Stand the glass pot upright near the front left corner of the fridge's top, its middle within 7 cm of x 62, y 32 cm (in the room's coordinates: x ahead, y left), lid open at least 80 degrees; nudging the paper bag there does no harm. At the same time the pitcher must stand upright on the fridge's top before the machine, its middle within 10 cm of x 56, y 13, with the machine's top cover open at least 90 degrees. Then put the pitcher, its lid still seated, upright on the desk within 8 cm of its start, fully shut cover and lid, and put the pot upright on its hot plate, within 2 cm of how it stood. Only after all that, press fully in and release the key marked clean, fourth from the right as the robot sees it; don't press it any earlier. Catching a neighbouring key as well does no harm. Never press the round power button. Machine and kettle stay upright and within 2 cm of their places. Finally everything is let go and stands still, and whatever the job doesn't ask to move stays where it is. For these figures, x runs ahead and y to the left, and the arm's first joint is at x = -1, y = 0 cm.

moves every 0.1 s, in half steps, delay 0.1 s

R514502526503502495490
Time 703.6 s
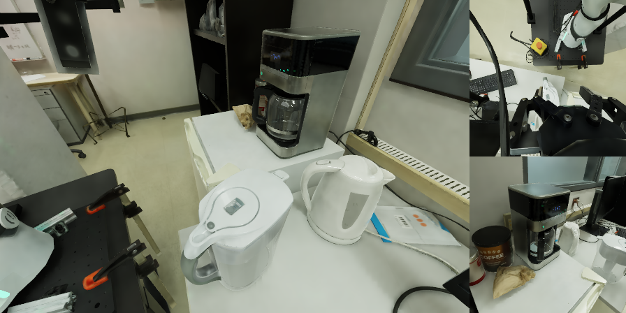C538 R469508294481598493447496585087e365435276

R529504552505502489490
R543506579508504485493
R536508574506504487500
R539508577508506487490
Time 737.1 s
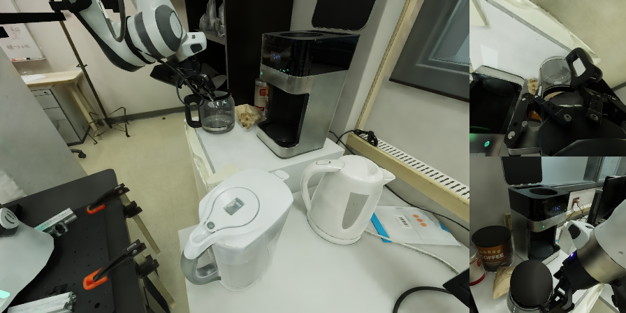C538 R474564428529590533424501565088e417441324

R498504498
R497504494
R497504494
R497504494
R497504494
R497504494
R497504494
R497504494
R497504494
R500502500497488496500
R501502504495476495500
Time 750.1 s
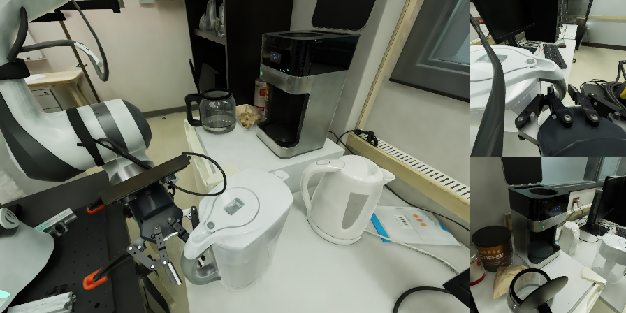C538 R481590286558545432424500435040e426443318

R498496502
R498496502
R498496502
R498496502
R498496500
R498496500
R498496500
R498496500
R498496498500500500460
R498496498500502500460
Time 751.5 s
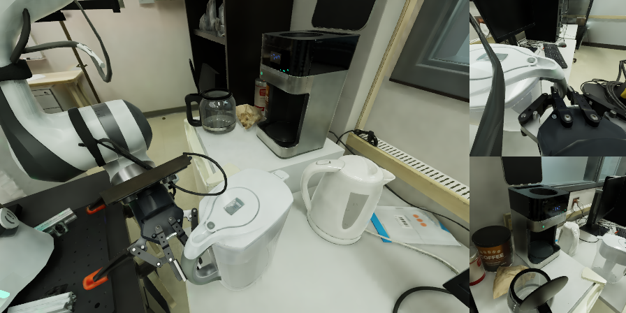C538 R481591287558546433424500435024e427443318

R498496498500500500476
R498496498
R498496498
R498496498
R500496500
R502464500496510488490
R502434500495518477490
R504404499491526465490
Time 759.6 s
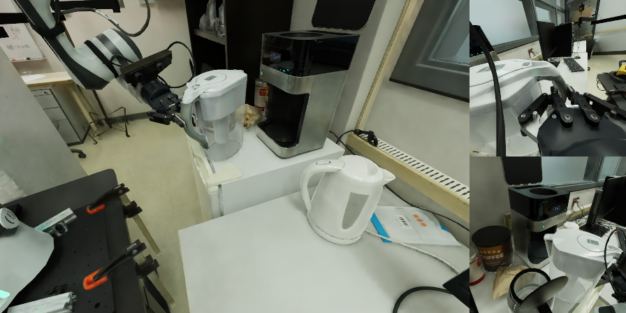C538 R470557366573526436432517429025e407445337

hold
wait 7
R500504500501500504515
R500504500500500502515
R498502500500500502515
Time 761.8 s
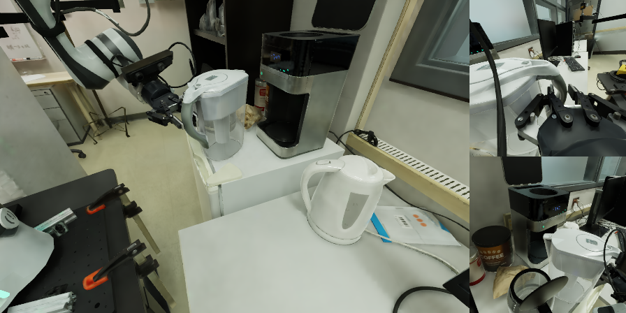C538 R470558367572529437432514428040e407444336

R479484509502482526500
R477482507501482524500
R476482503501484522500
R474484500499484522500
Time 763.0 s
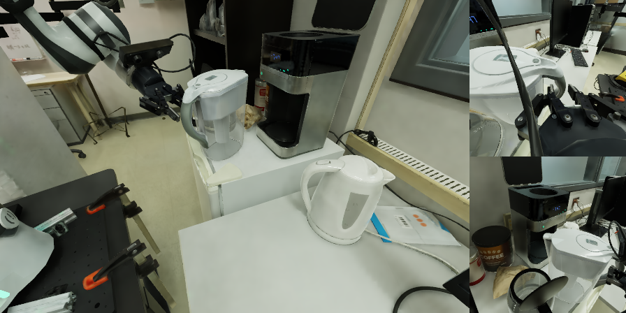C538 R467555371572545448442500419040e402437324

R493498495
R497496496
hold
hold
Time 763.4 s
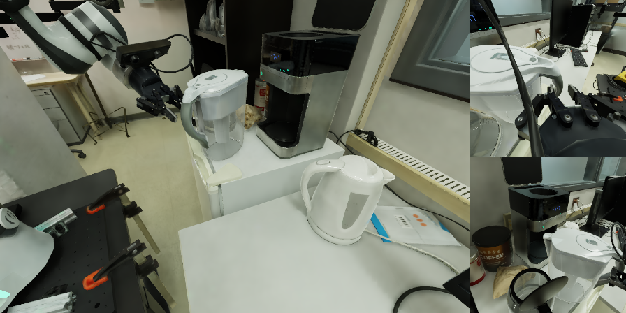C538 R466554370573545448442500418040e401436324

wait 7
R506506499
R512510496500504500500
R517512494
R519516493500506500500
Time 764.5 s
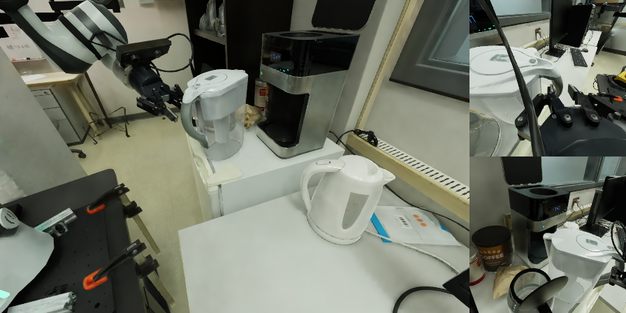C538 R466554369572546448442500419040e401436323

R521518493500506500500
R522520495500506498500
R520518497
R516514502
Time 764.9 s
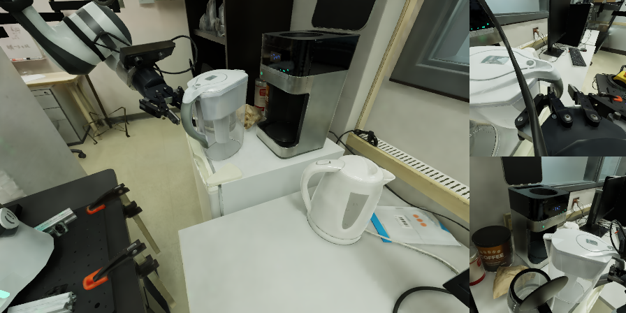C538 R468555367571546446440499420040e402436323

R513510504
R511508507
R511508509
R511508509
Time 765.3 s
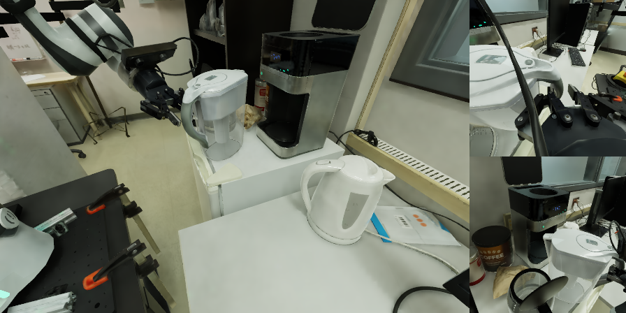C538 R468556367570546446439499421040e403437324

R509504509
R507502509
R505498505
R501496504
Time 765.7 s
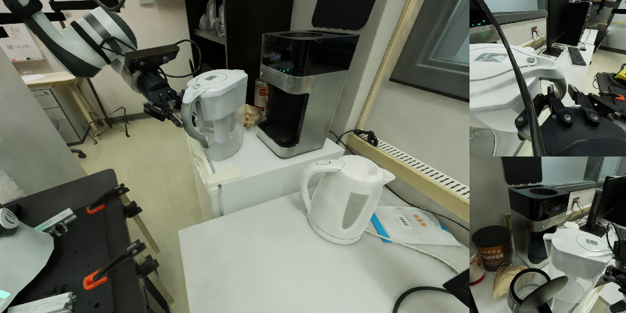C538 R470558368570546445438500421040e404438325

R500494500
R500492500
R500494498
R500494498
R500494498
R500494498
R499494496
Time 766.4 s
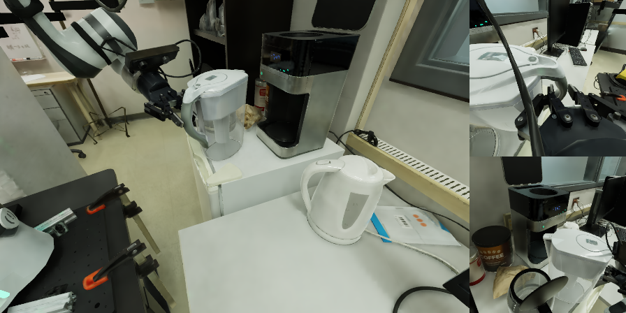C538 R470558368571545446439500421040e404438326

R500496498
R500496498
hold
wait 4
R500498498500500502460
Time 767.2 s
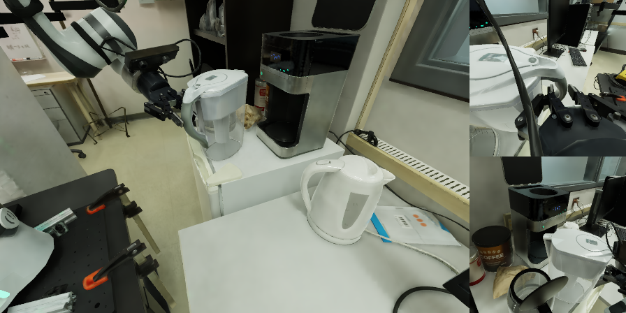C538 R470557368571545445439500421040e404438326

R500498498500500502460
R498500498500500502463
R498502498500500502473
R498504498500500502474
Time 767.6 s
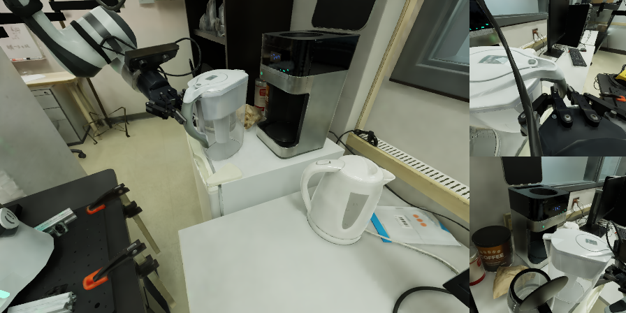C538 R470557368571545445439500421025e404438326

R498504498500500502474
R498504498500500502474
R498502498
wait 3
R498472498500510488490
R498442498500520474490
R499418494499526462490
R503400495499530452490
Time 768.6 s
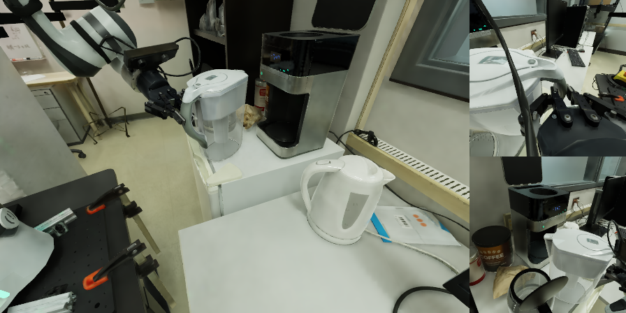C538 R470555366570542443436501423025e404438326

R515414480502524457490
R528430458503520463490
R537444444504514471490
R544452427505510475490
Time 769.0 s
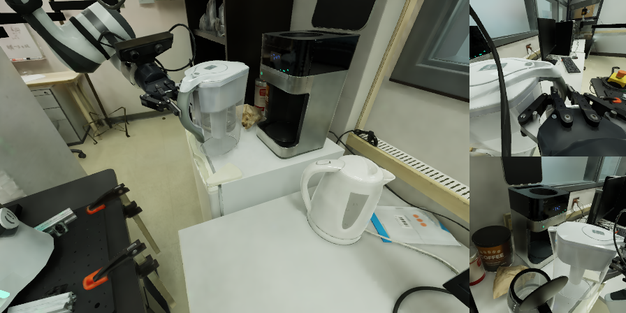C538 R471548362569533435430508429026e403438326

R547454417505504477490
R550456410505500479490
R543458431507496481490
R543460431508496483490
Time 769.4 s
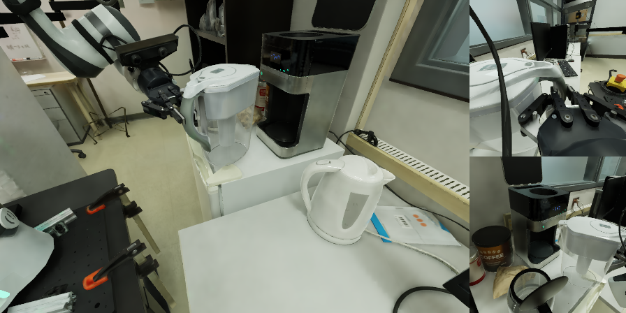C538 R475547350567530432427508432026e403436322

R545460431508494483490
R550460422508494483490
R544460437507494481490
R545460433508496483490
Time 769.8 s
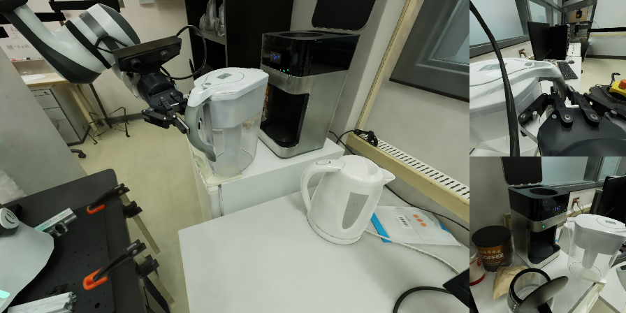C538 R481547337567530432427508432026e402433315

R545460431510494483490
R550460424510494483490
R544460439508494483490
R546460435507496481490
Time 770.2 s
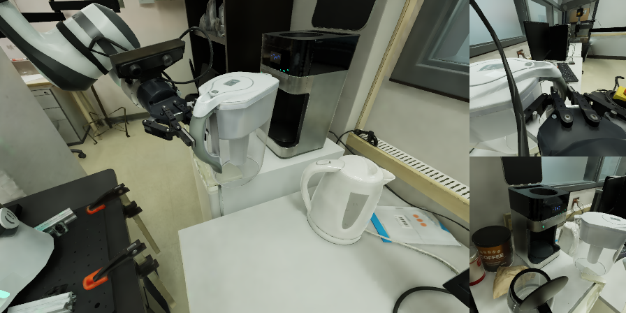C538 R485547326568530433428508431026e401432309

R547460433507496481490
R552460426508494483490
R546460441508496483490
R546462435510498483490
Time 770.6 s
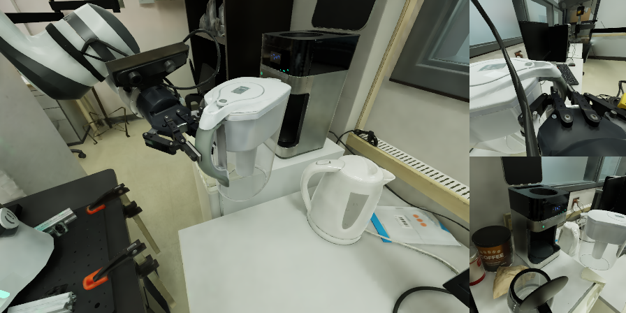C538 R490548315568530434429508430026e399431304

R545464433508498483490
R549468429507496481490
R540484424507500481490
R532498423507504481490
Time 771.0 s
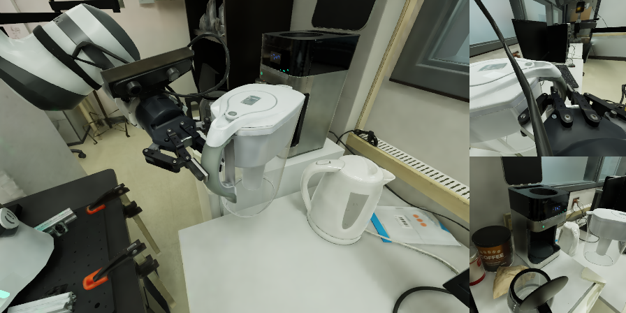C538 R493549305569530434429509430026e399430301

R525498444508506483490
R516514457506508483490
R511528466506510483490
R515528478503510481490
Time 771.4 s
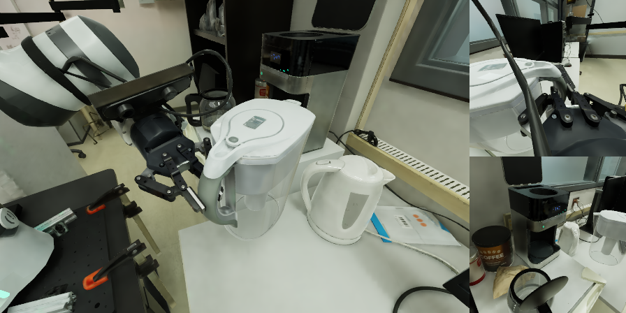C538 R492553295565531431426510434026e401430300

R511542478503512481490
R507550477501514482490
R509550481501516482490
R507556479501518482490
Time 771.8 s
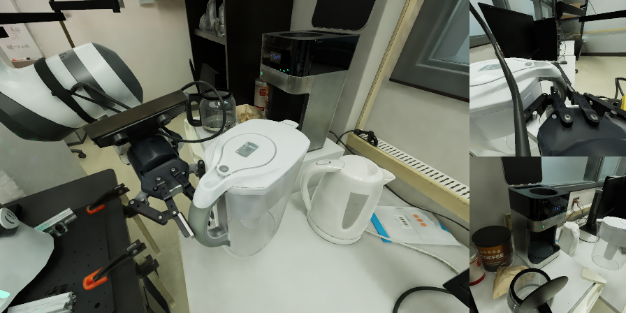C538 R488563290562531428422510438026e408433306

R507560479500520482490
R507556479500520482490
R510558484500518482490
R514558488500514482490
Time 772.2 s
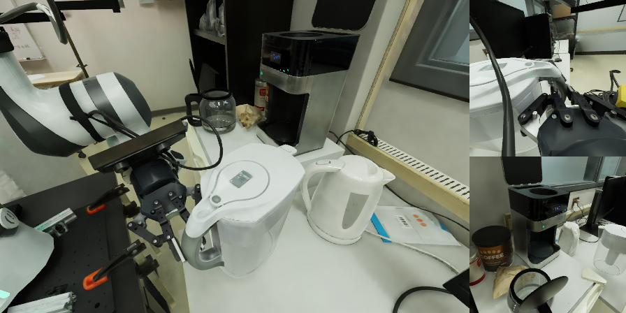C538 R484575286556531423418510444026e420439316

R520540495500510482490
R524536501502508484490
R525530503502506484490
R525526505502506484490
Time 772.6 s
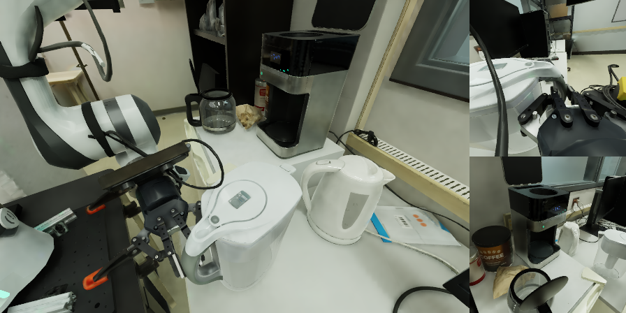C538 R483583284554530421416510446026e427445322

R525514505502506484490
R523512503502504484490
R523508503502504484490
R521508503502504484490
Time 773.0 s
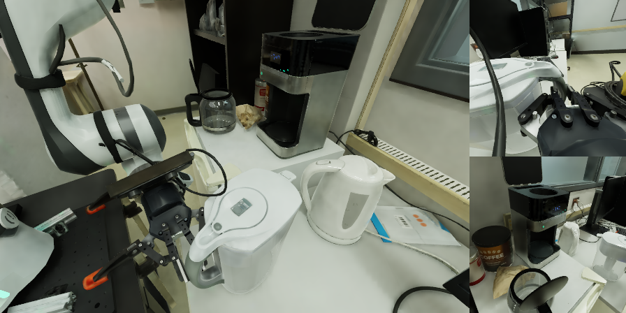C538 R483587285553530421416509447026e431448325

R521508503502504484490
R521508503502504484490
R521510503502502484490
R521508503500502486490
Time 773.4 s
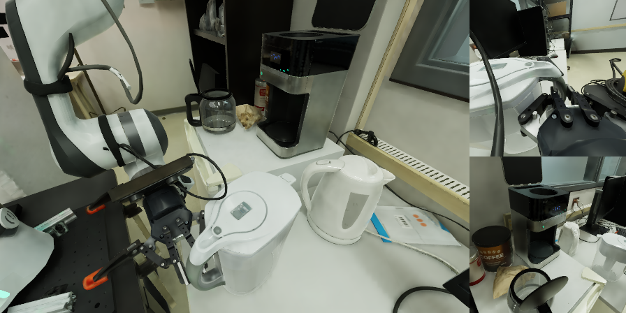C538 R483589284553530421415511448026e432450327

R521504505500502486490
R521504505500500488490
R521504505500500488490
R521504505500500488490
R521504505500500488490
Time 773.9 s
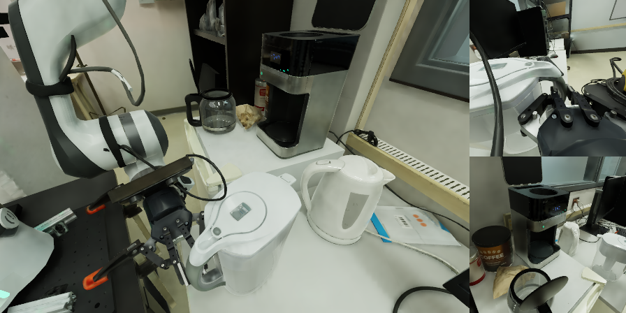C538 R483589284553530421415512448026e433451327

R521504505500500488490
R519502503501500490490
R515502504501500494490
R508502503
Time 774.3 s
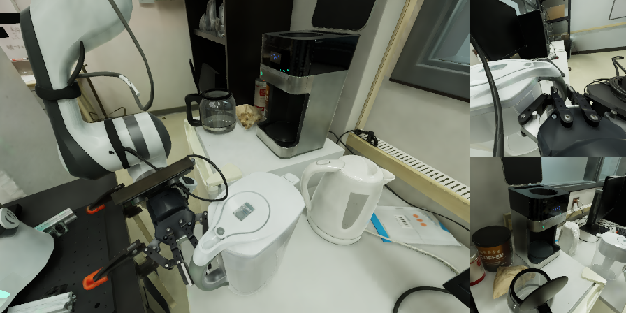C538 R485589284554527420416516449026e434453328

R505502503
R503502504
hold
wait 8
R501502504500498502514
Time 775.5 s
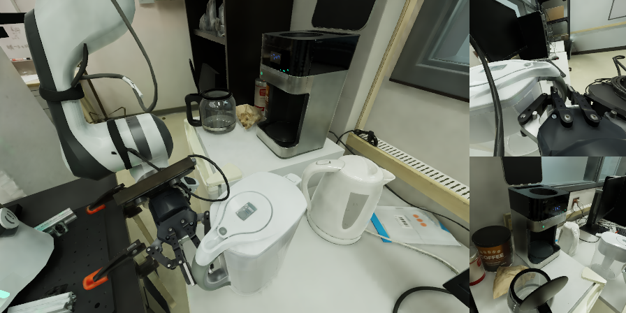C538 R486589284554526420416517449026e435453329

R501502504500498502514
R501502504500498502514
R494502497499500504508
R493502495497500506500
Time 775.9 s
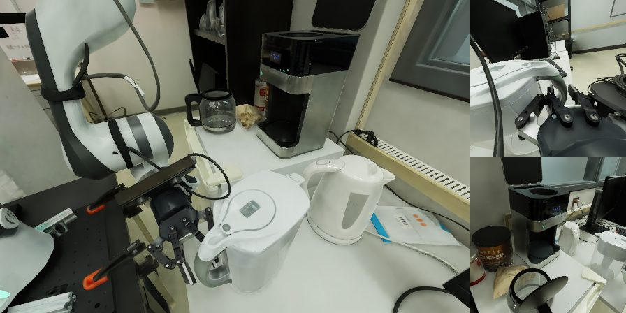C538 R487589286555526421417519448040e435453329

R493502493497500506500
R493502493497500506500
R493500495
R495500495
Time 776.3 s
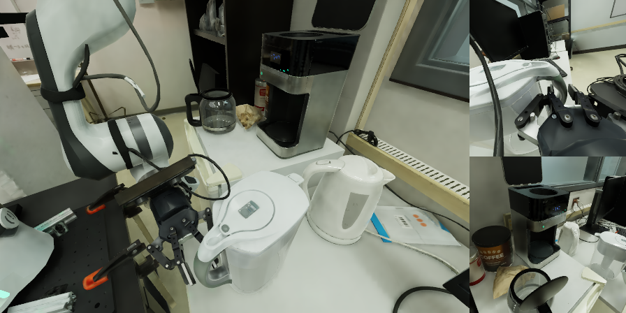C538 R487590285555526421416518448040e435453329

R495500497
R495500497
R480488515504492514500
R464476535508484527500
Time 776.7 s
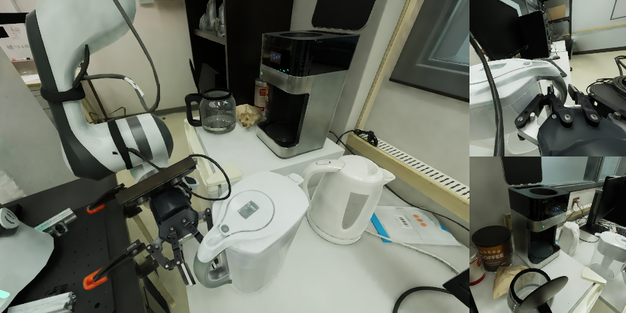C538 R486590286555527421416515447040e433452328

R451458551511476535500
R442442561513472539500
R447410570521476537500
R454386575529482536500
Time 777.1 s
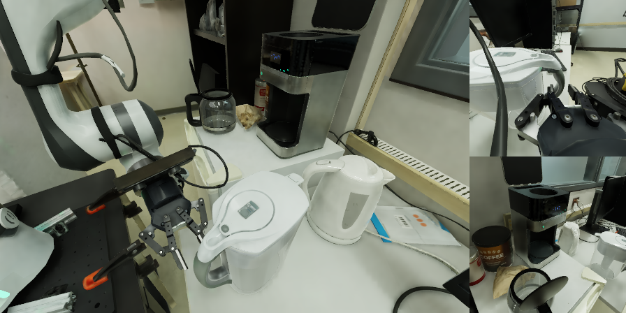C538 R482588293556540428420503440040e426445322

R467366571536496529500
R477354566541508523500
R489364550542518512506
R497382537539524507506
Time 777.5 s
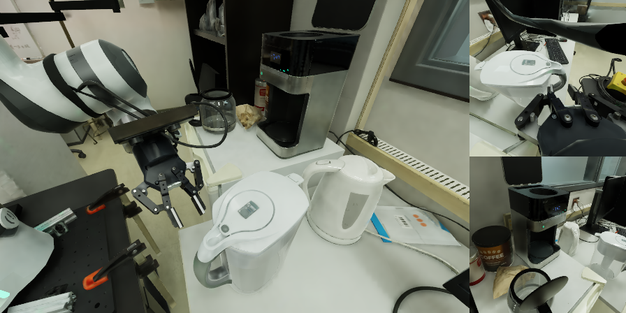C538 R481572305551558436422501438040e405432304

R505402523538532501511
R513416518538538499506
R523422521538542499510
R531422522538544499505
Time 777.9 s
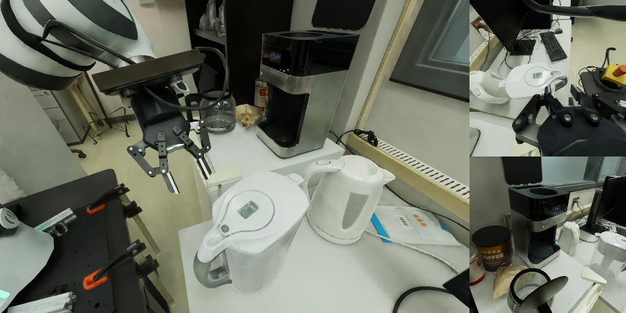C538 R483557309542569442414512451052e390429290

R534420524536544497508
R533420522536546497505
R531420522534546499509
R531420522534548499505
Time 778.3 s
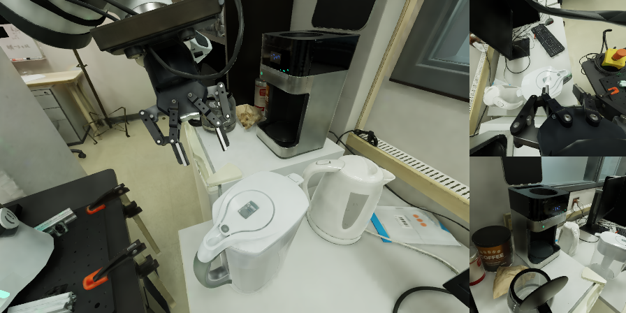C538 R490545312533579449406522473063e386430286

R531420522532548500509
R532420524533548502505
R530422526535548501510
R530422528535548501505
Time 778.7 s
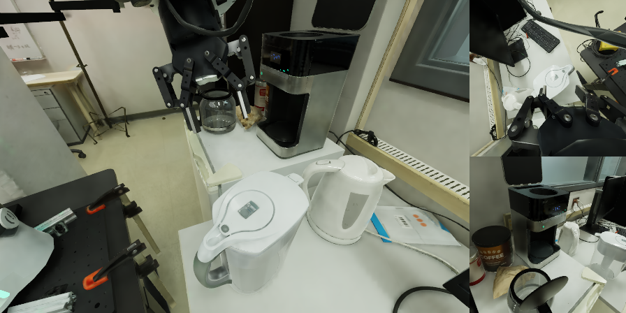C538 R497532315526587457404527498073e385430284

R530424530535548501509
R529426532535550501505
R531428534535550501509
R531430536535550503505
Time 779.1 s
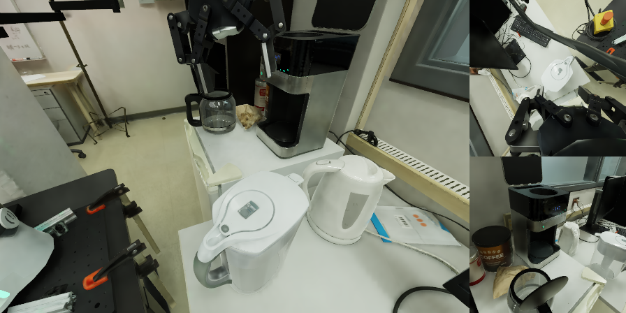C538 R504517318520594471408528526082e386430284

R521456531523538505505
R510480525513526506500
R497504523505516509500
R491514521501510510500
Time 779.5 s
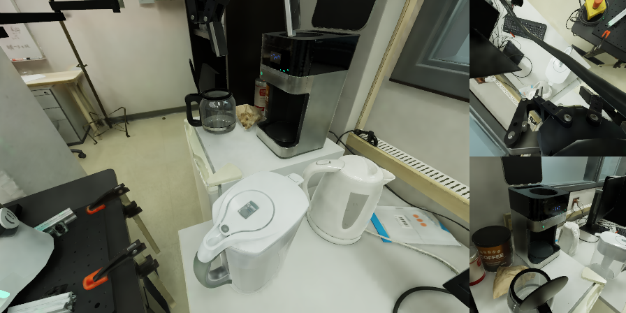C538 R508510319519596478412527540088e387430284

R489516520501508510500
R489514520501508510500
R490508517501506508500
R494504515
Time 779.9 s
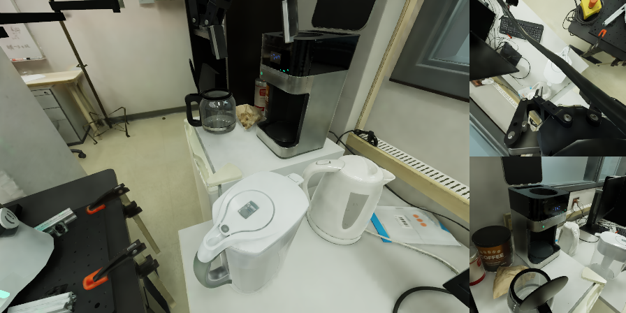C538 R507512320516596478413524543088e388430285

R497500510
R499500504
hold
hold
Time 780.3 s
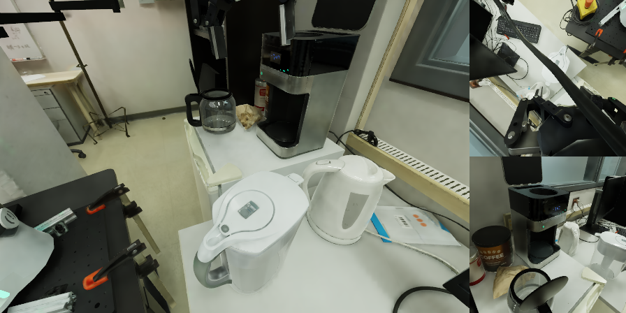C538 R507512322513597478413522544088e390429286

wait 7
R500498502e496500499
R506496515506498499500e501500504
R517494538512494500500e510500513
R531488566520492499500e521498523
R552484596528486498500e537500537
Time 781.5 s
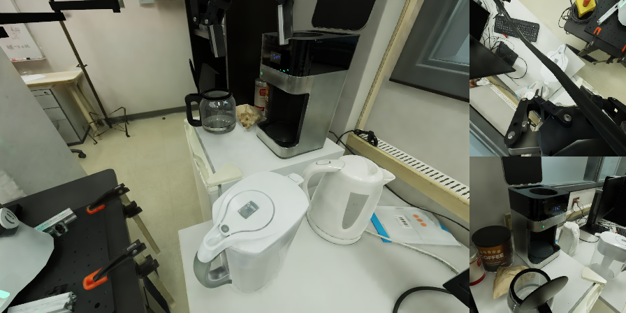C538 R507511326513598483412519544088e391429287

R573482619534482497500e554500551
R590482637540480496500e571504561
R606480653544478496500e586508569
R620476665548478493500e597514571
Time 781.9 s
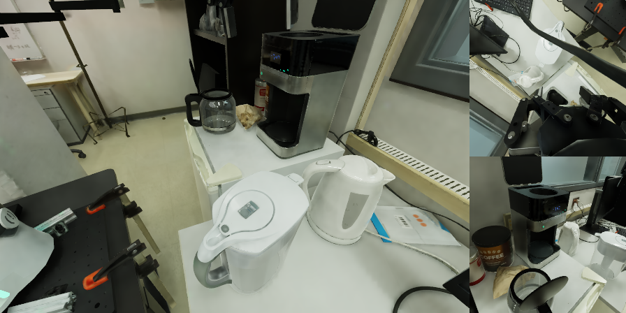C538 R514507345514599504409511541088e396430292

R631470672553478491500e607520570
R639464675557480486500e612526567
R647458669558482484500e616534563
R652452661560484480500e619540556
